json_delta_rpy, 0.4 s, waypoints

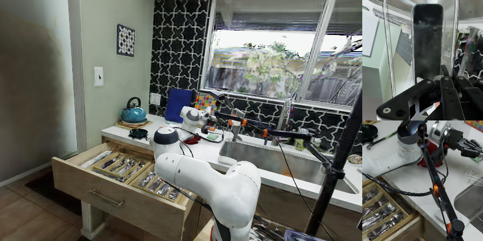R 621 291 409, 55 -81 -21, 76 59 -29, 3. Camera -484 -111 747, 77 57 -28, 62 -78 11

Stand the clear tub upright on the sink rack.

{"arm": {"position": {"x": 0.8, "y": 0.6, "z": 4.7}, "rotation": {"roll": -0.5, "pitch": -0.4, "yaw": -0.4}, "grip": 0.00}}
